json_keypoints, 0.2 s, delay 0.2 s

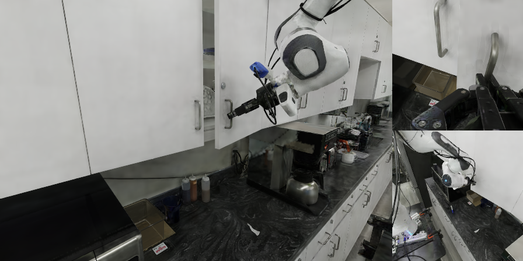R 603 0 581, 83 30 -47, 36 -93 3, 9. Camera 147 513 685, 77 -59 -23, -61 -79 -2
{"arm": {"points": [504.2, -36.5, 637.3, 598.3, 13.4, 580.2, 608.6, -13.4, 581.0]}}

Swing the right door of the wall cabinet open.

{"arm": {"points": [424.5, -84.0, 641.9, 515.0, -30.0, 583.6, 523.6, -48.1, 583.7]}}
